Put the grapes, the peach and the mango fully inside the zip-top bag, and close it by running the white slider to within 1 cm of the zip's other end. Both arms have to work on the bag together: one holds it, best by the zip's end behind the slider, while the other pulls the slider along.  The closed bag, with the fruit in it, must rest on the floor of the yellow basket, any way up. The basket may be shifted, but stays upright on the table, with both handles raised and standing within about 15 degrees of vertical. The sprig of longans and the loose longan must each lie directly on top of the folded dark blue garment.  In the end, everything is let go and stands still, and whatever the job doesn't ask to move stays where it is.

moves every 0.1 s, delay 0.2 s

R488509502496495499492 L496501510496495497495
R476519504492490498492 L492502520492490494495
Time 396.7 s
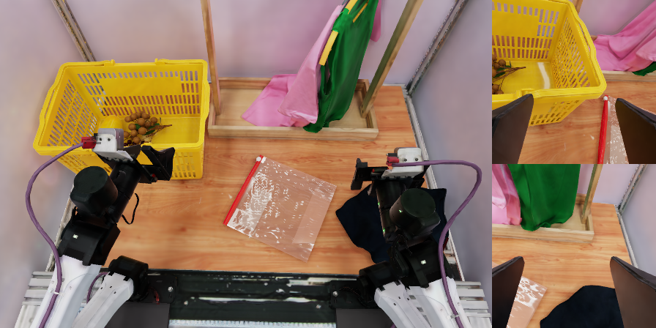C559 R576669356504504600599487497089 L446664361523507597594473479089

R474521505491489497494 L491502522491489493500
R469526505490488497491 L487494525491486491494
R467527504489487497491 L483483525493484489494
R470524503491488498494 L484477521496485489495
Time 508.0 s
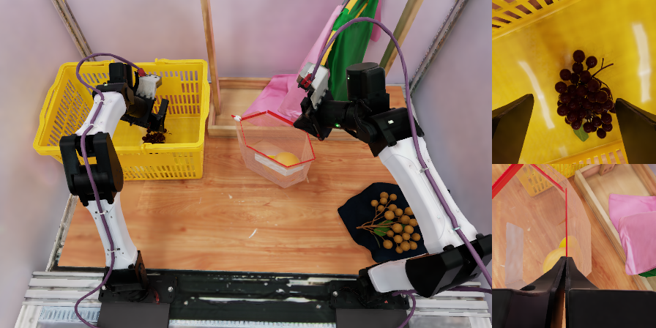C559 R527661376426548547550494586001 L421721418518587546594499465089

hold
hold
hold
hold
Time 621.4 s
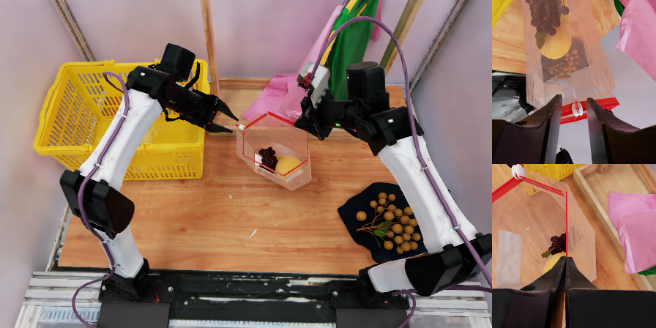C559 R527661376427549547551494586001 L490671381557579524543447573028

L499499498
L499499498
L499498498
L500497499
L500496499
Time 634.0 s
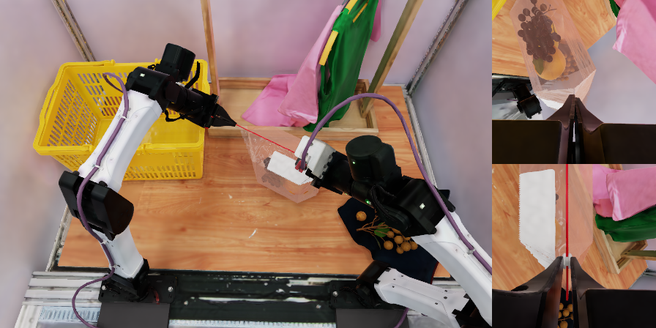C559 R539665349448553567543448574008 L490671382556579526543446573002

R517504490 L504501496
R513504492 L504501496
R512505493 L503501496
R512505493 L503501497
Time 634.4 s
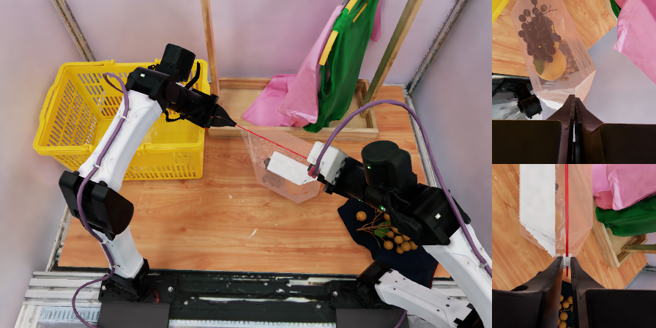C559 R544665346448553567542448574008 L490671382556579525543446573002

R514505492 L503501497
R516504491 L502500498
R515505492500501497492
R513506493500502497492 L499498501
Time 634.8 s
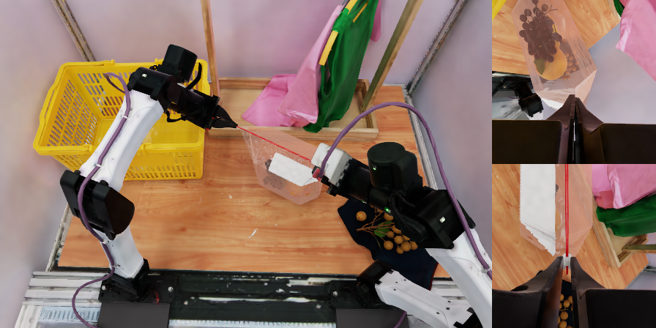C559 R546664345446552566542448575008 L492672380557579523544447573002

R512507495499502496492 L498499502
R512508495499503496492 L498499503
R511507496499503496492 L498498503
R511507496499503496492 L498498503
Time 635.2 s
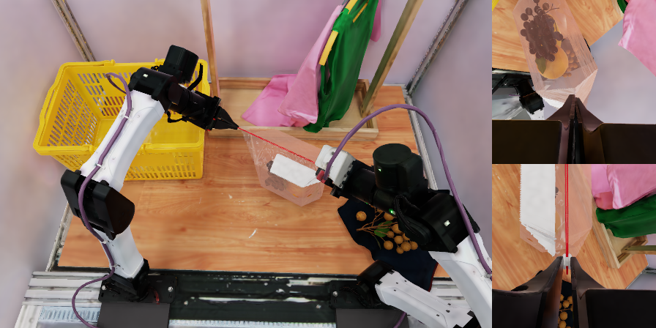C559 R546664345445551566542448575008 L492672380557579522544448573002

R511507496499503496492 L498498503
R511507496499503496492 L498498504
R510507497498503496492 L497498504
R510507497498503496492 L497498504
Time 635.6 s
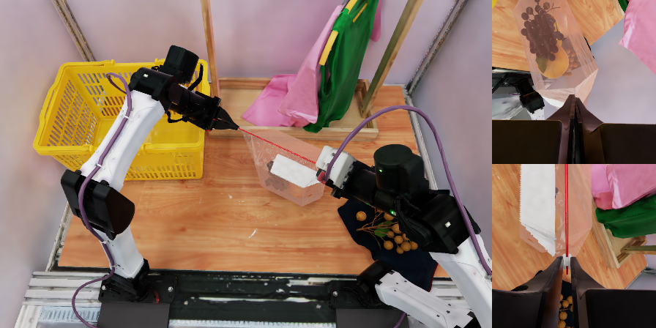C559 R546664345445551566541448575008 L492672379558579521544448573002

R510507497498503496492 L497498504
R507507499498503496514 L497498505
R504507501498503497510 L497498505
R501507502498503497526 L497498505
R494505505499502498517 L501495501
R498494496499501500513 L507491495501503495500
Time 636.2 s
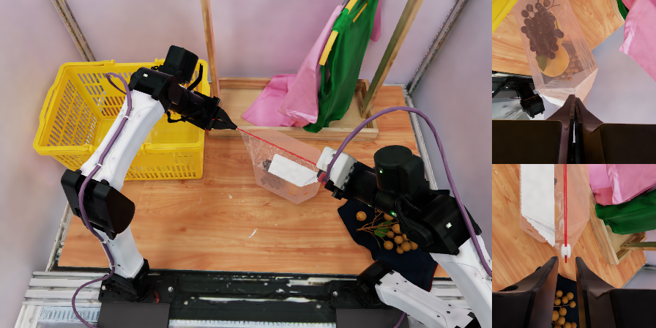C559 R548665344447552567542447574020 L490673381554581524544449574002

R503484487 L509491494501504495500
R512479484497504504500 L509491494501503495500
R515478486496507507500 L507492495501503496500
R518489493493511510500 L504484484505501494500
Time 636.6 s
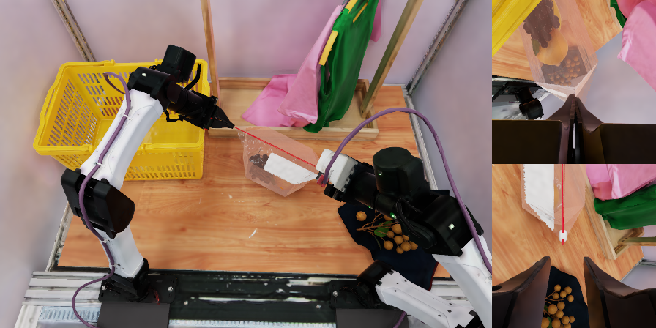C559 R549663343450554568541446573035 L489674382553581524543449575002

R518499498491514511500 L501476472508499493500
R513502501491512512500 L499473467510497493500
R508502502491510514500 L495466463512495493500
R507502504491511516500 L493467468513494493500
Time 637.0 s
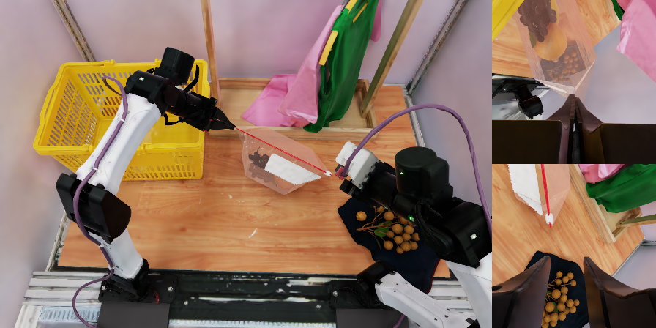C559 R559660341458553574555451567035 L489669376557577528541444572002

R504502505492509516500 L493479478510493495500
R496501502494503513500 L487480487510491496500
R489500501496498510500 L481477495511490496500
R486500500497496507500 L481480501510490497500
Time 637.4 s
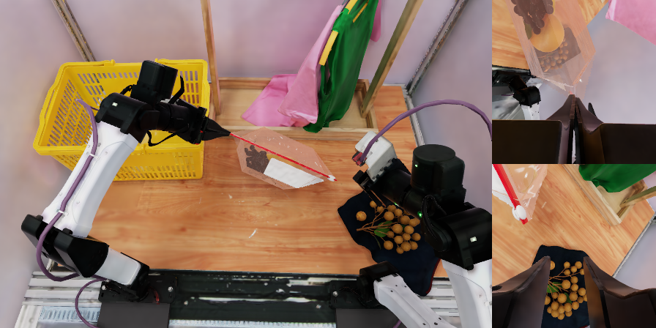C559 R564661342464553576568459561035 L488659366562569538535433566002

R488500500497497506500 L475476506511489497500
R489500501498497505500 L469475513512488498500
R491500501498498505500 L465473517512487498500
R492500502498498504500 L474478515510490499500
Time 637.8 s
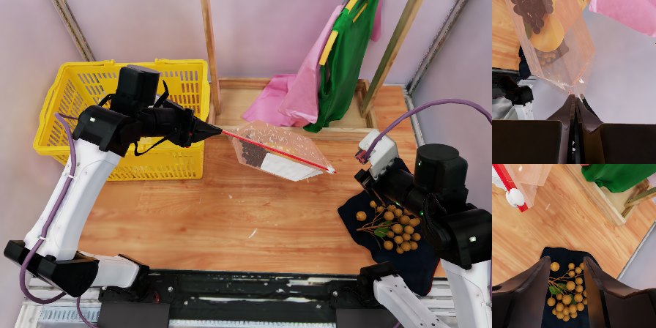C559 R563661342462553576569462561035 L483651363562562547528426561002

R494500502499498503500 L475471512512492498500
R496499502 L473465510515493498500
R498498501 L466459511517491497500
R499497501 L473465507515493498500
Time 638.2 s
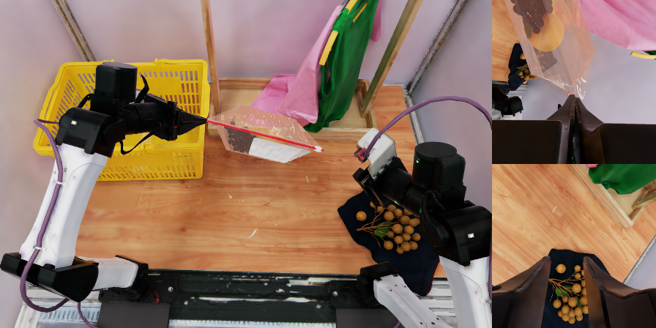C559 R561661342458554573569467564035 L474645368558558557520422559002

R500498502 L473465504514494499500
R501498502 L469465505515493499500
R501498501 L460464508515491500500
L454468507515490501500
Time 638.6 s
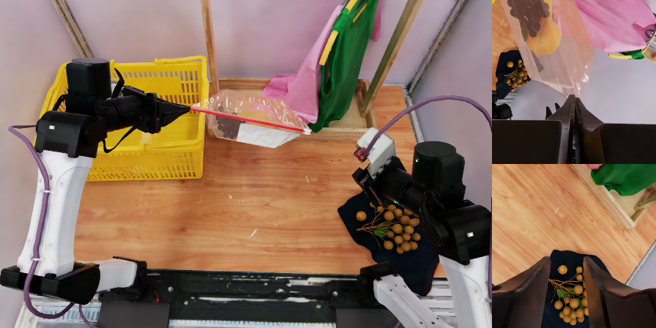C559 R561661342458553573569467564035 L466637369556551566513416553002

L453471504514490502500
L452476502512490503500
L452481500510491503500
L454486498508493503500
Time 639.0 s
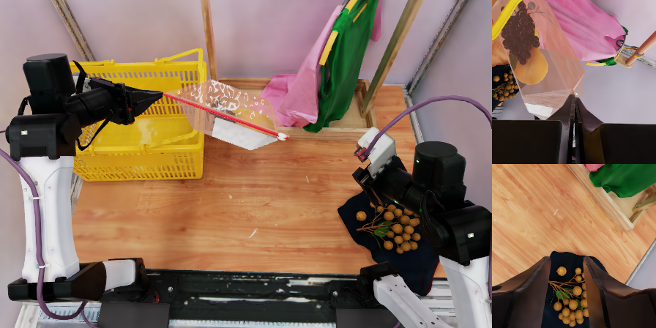C559 R561661342458552574569466564035 L453630371550543576506411546001

L455493497505494503500
L470499497502496503500
L470500499501497502500
L466502501500496501500
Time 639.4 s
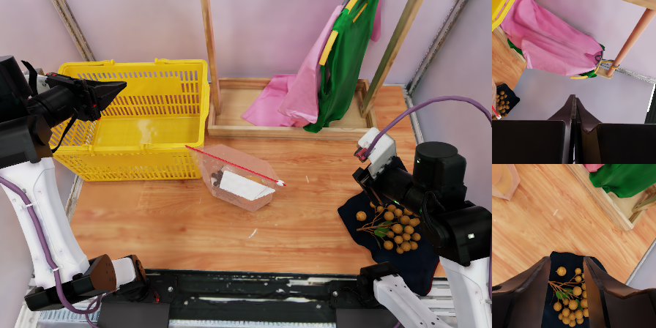C559 R561660342457552574569466564035 L436622370538534586502407535000

L455500503500493501500
L464503503499494501500
L467505503499496501500
L465506504499496500500
